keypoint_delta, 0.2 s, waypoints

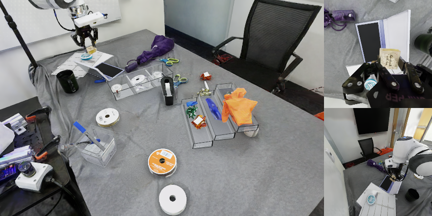R -411 448 977, 2 100 -1, -71 1 -71, 49. Camera 613, -3 68 73, 100 5 0

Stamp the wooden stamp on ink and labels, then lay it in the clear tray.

R538489443469500471522499533
